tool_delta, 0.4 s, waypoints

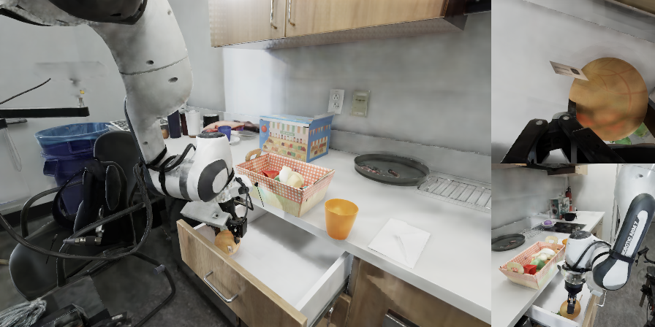R -65 485 610, 6 99 12, -88 -1 48, 65. Camera 587, -1 36 93, 100 2 0

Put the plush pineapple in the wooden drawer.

R498500487500500500524
